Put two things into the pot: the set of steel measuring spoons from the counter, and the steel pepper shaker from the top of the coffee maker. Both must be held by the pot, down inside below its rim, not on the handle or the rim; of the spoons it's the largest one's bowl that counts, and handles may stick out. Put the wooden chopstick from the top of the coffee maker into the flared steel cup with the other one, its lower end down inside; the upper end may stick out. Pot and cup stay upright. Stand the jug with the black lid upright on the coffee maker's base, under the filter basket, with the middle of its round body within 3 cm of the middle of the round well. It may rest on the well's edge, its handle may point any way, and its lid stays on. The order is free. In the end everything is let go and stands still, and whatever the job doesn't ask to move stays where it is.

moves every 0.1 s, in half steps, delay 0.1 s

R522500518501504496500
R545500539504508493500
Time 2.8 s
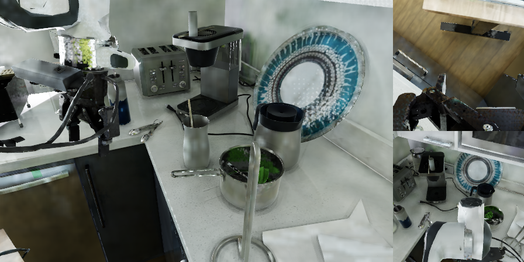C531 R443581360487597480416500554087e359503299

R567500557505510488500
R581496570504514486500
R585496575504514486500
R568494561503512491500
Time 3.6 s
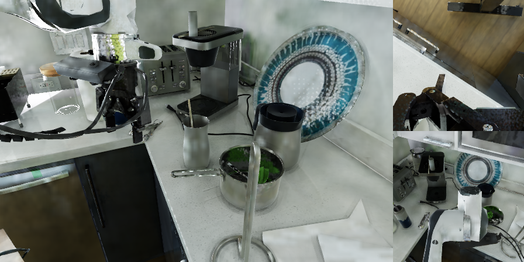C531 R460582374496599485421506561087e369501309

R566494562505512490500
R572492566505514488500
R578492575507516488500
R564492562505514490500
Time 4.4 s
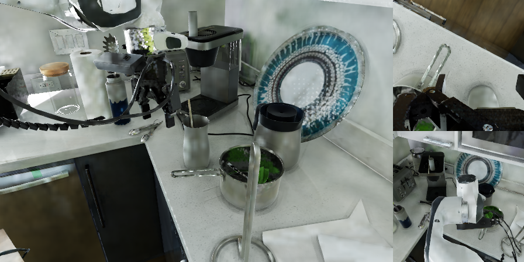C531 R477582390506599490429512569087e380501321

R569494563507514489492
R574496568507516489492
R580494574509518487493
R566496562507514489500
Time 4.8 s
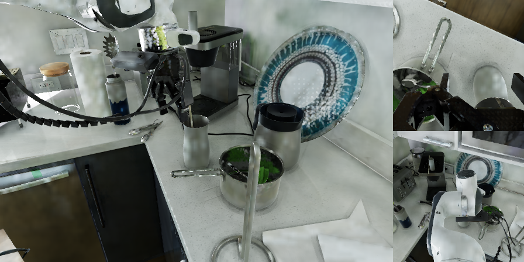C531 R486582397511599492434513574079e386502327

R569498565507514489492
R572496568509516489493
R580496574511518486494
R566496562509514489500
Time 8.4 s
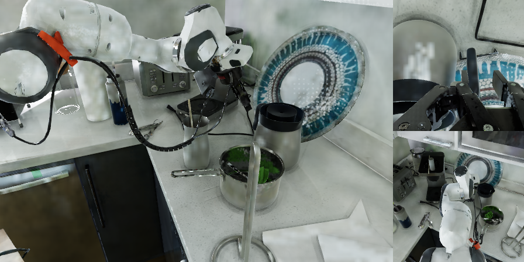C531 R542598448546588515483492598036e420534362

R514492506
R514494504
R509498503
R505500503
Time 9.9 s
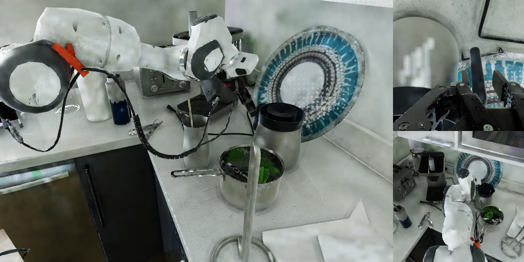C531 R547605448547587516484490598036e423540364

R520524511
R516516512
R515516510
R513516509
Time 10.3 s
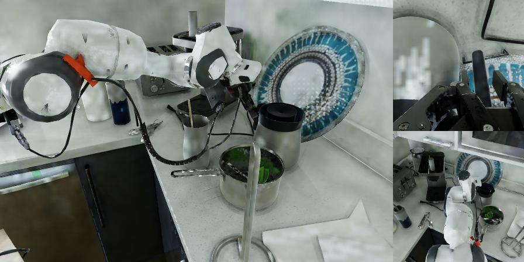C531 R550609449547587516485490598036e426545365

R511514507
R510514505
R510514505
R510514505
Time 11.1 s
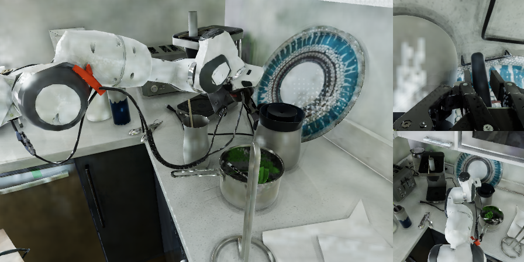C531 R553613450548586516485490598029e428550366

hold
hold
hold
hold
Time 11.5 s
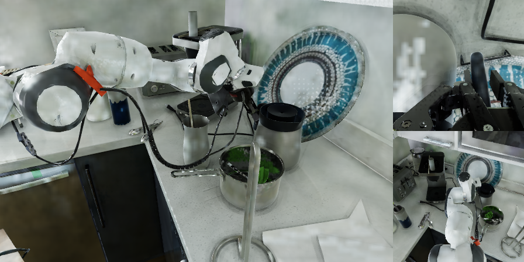C531 R553613451548586517484490598029e428551366

R499500496
R499500496
hold
hold
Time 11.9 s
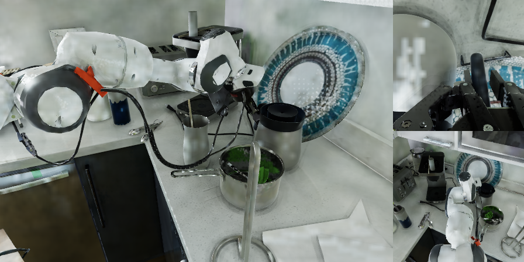C531 R553613451547587517483491598029e428551366

R499500498501502502470
R499500498500502500470
R500500500500500500473
R498500501500500500478
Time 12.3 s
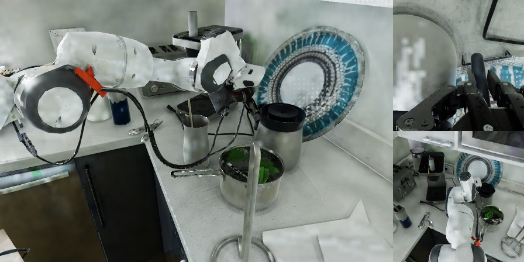C531 R553613450547587516483491598022e429551366

R498500501500500500478
R498500501500500500478
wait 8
R498492501
R498484501
R496460501
R494436502500498500490
R487408504500494500490
R480382504501488498490
R468374503501480496490
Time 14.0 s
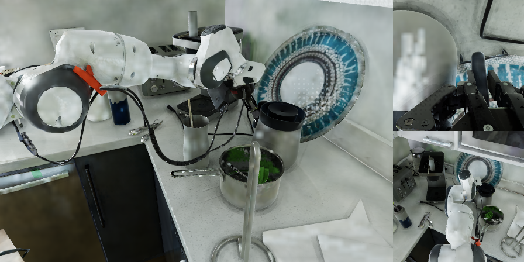C531 R552610451546587517482490598022e428550366

R458372500501474496490
R444388496498468494490
R433404493498462494490
R419420493498458494490
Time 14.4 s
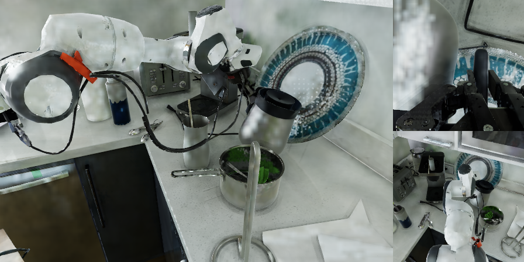C531 R547598454543587523471490595022e425543363

R411430495502454493490
R403436495503452491490
R396440493503452489490
R415446488503462489490
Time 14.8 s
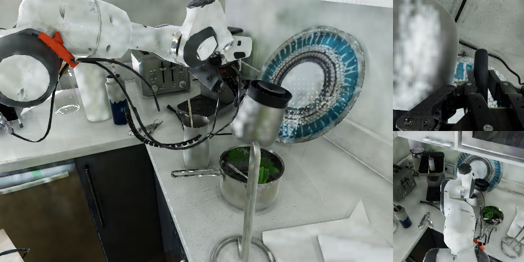C531 R535593457537587532451489586022e420532359

R413448486503464489490
R411448487503464489490
R421450488505468488490
R416450489504466486490
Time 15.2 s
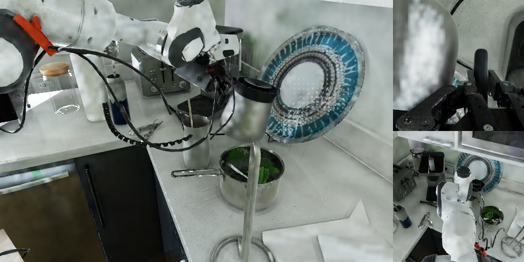C531 R522592458530587539436488576022e415524353

R412452491504466486490
R422452490506470486490
R418454491506468486490
R416456491506466486490
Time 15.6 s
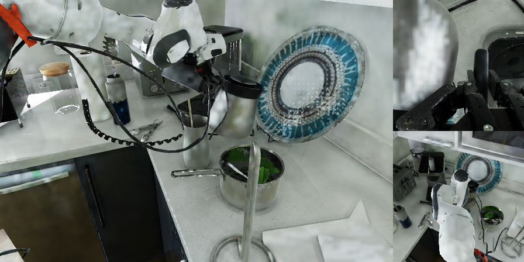C531 R509591460523587544424488564022e410518349

R426456489506470486490
R424460491506470486490
R421462492508466483490
R429462492508470483490
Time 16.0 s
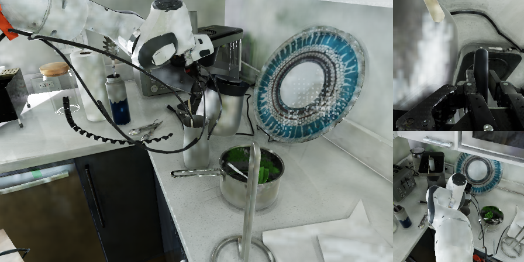C531 R496592461515586548414487550022e406514346

R427466494508466483490
R426468495508464483490
R438468495508468483490
R445472497508472483490
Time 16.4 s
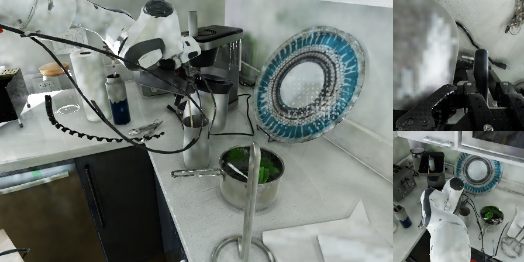C531 R483593463506585552406487532022e402512344

R456472498506474484490
R465472500506478486490
R477470499506482486490
R485468498506486486490
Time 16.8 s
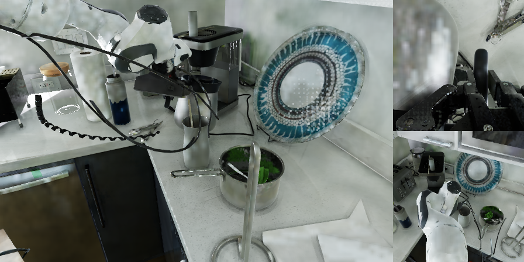C531 R474596465500585553402489518022e400511343

R491466498507488488490
R496466499507492488490
R496466499505492488490
R498466501505494488490
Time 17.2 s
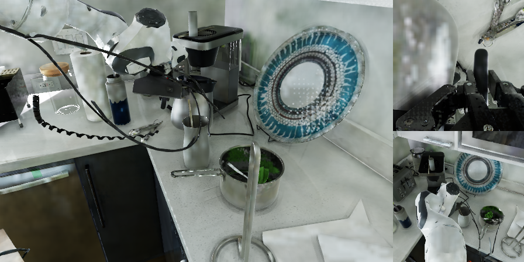C531 R471597467497584554401490511022e400511343

R501466504505494490490
R504468507505494490490
R508468506505496490490
R510468505506498492490
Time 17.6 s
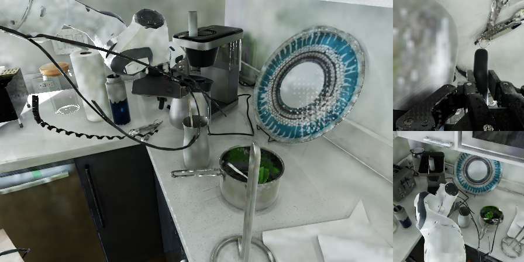C531 R469598467496584554401491508022e400511344

R513466502506500492490
R513464502506500492490
R515462502506500492490
R515462502506500492490
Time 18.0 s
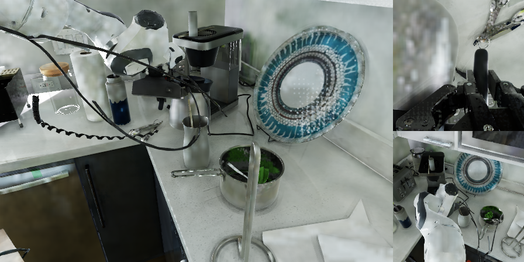C531 R468599467496584554401491507022e400511344

R515462502506502492490
R511466503506502492490
R507476502505502494490
R502490501
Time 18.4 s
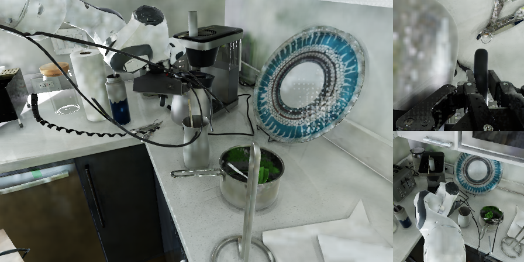C531 R470595468498583555400493507022e400510343

hold
R499508498
R499510496
R499510498
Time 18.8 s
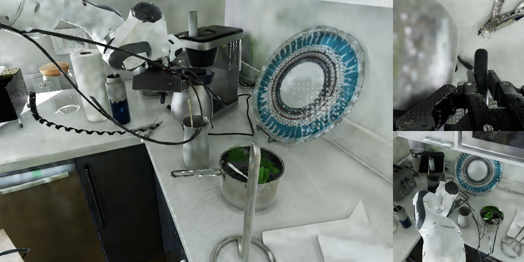C531 R470593468499583556400494507022e399510343

R499508498
hold
hold
hold
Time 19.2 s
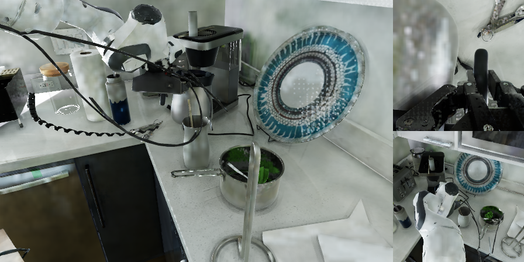C531 R470594468499583556400494507022e399510343

hold
R498500507
R493502512503500497490
R486506525507502496490
R479512535511504495490
R470518546513504494490
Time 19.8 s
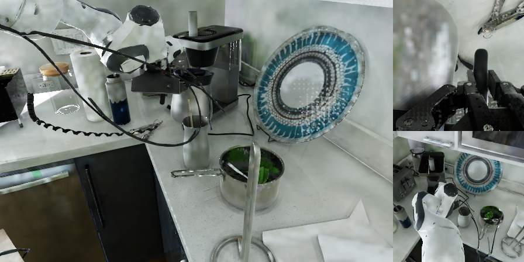C531 R469594469501581558400495508022e399510343

R466524556515504494490
R470526561515504494490
R475528564513504494490
R488528560511502495490
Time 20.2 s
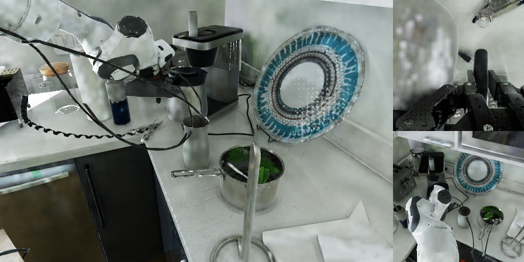C531 R464596477505577564401498510022e399511345

R498528557509502495490
R510524553505500496490
R518520553
R525514557
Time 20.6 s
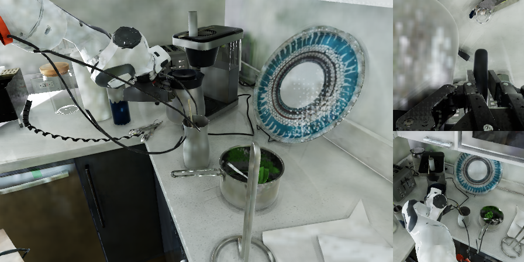C531 R463601482507574566401499512022e401513349

R532510559503496497490
R538508564501494498490
R541508567501492498490
R542508573500488500490
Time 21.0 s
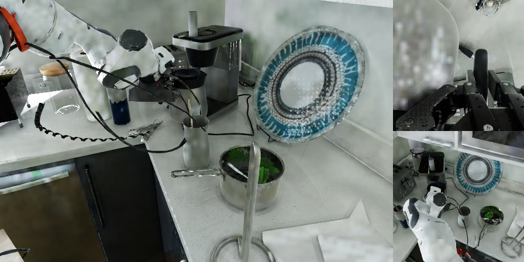C531 R466602488507573568401500511022e405517352

R541510575498486501490
R540510574498486501490
R537508568498486501490
R531510562496486501490
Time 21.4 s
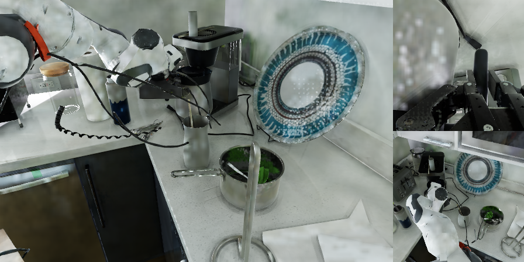C531 R471602495505572569400500507022e410522357

R522510548496488501490
R519510542496490501490
R515510537496490499490
R513510536496490499490
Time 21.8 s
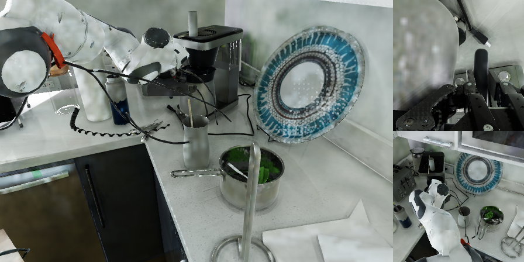C531 R475602500502572569400499503022e413527360

R512510534496490499490
R509512531496492499490
R509512531495492497490
R509514531495490497490
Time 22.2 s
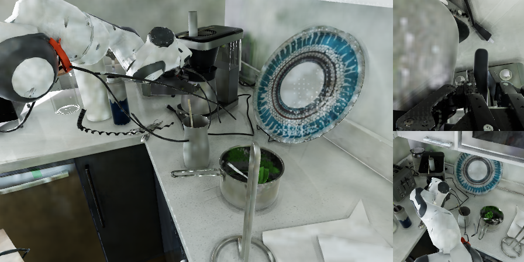C531 R477602503500572570400499502022e415530362

R505514526493492498490
R504514522494492500490
R503514516494494500514
R500514515494494500505
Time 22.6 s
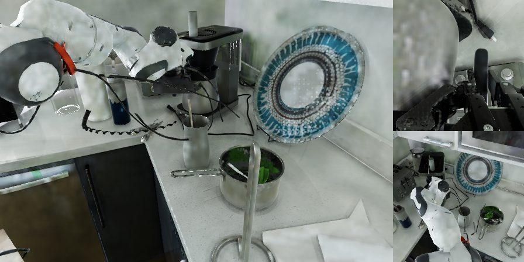C531 R478602504500572570400499500022e416532363

R500514513493494498505
R497522509492496500500
R488544501488496503500
R489550499489498505500
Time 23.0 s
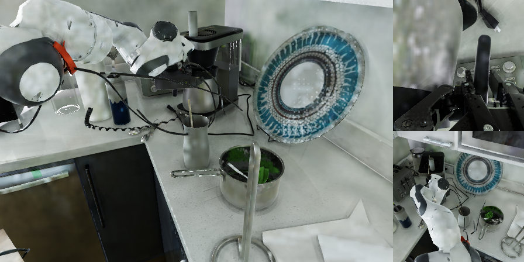C531 R479598506500571571400502499027e416532364

R494542500493500504500
R498524501495502506500
R500508500
hold
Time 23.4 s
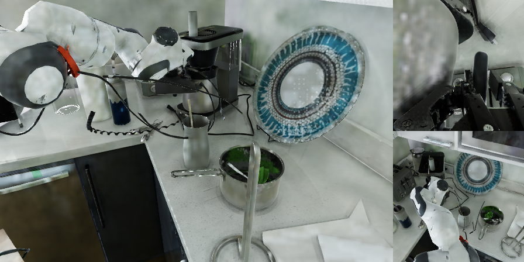C531 R478604506499573568400501497027e416534365

R499492498
R498494499
R497498497
R497500497
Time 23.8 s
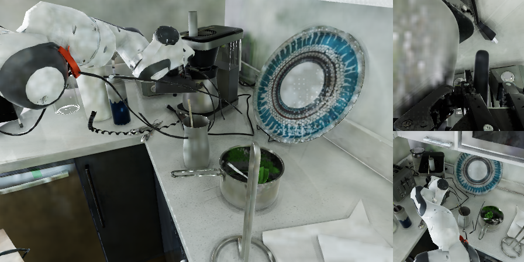C531 R478604506498573568400499498027e416534365

R497500497
R497500497
R497500497
R497500497
R497500497
R497500497
R497500497
R497500497
R497500497
R497500497
R497500497
R497500497
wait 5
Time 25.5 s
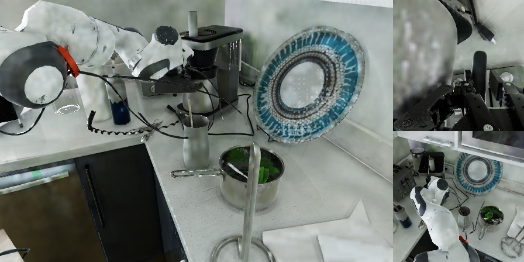C531 R477603506498574568400499498027e416534365

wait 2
R501498498502510499505
R501496496502520499505
R502488491501526498508
R498482486499528498500
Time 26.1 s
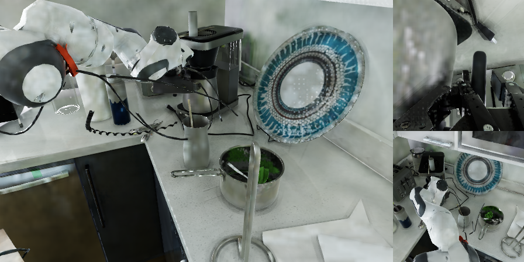C531 R477603506501573568400498503032e415533365

R495466470499520496500
R495450454499514496500
R500426437502510493500
R504408428505510494500
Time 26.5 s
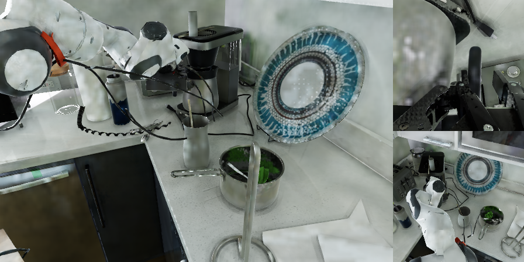C531 R476598503507573567401499511037e411527363

R512384428510512491500
R517366430514514490500
R515356437517514487505
R512354440517516487505
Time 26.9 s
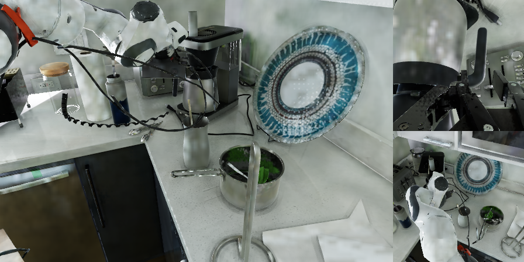C531 R480581493514570570402503517037e405518354

R505368446517516487512
R501380454515516487508
R500388456517518489515
R505388459520520490509
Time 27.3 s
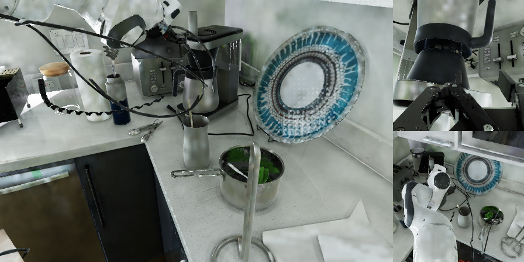C531 R481559485524563574403508525051e397510346

R512388463531526491510
R517388466538530493500
R522402475543532496500
R523414485545530497500
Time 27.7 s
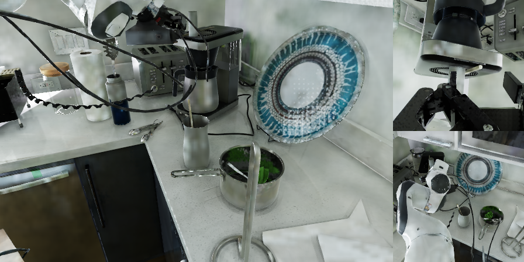C531 R483542479537550578408508538061e390506340

R521446506533522499500
R520476519520512496500
R522494525512506497500
R524500531508504500500
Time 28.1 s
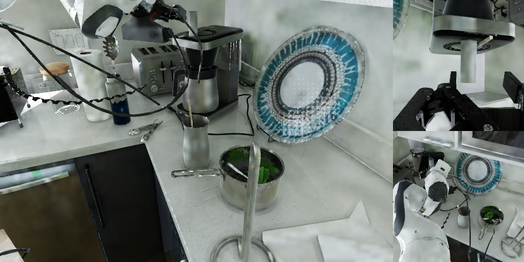C531 R485533478546538580413501549061e388506339

R525502534508502498500
R526498538508502498500
R527494542508502498500
R525490543508502498500
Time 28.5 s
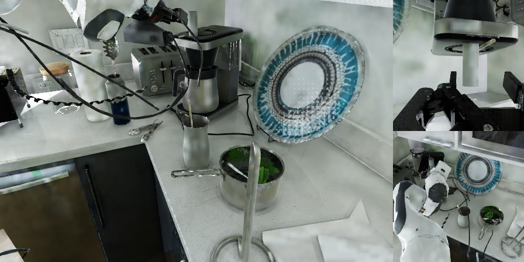C531 R486535478546538580413500550061e389506341

R523490537508502498500
R522488533507502496500
R519488530505502496500
R519488528505500496500
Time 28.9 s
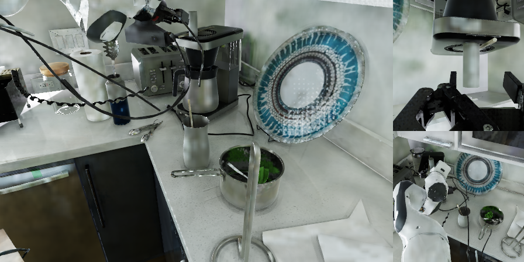C531 R487535480547537580414500550061e391507342

R517490528505500496500
R516490525506500498500
R512492519
R506492513
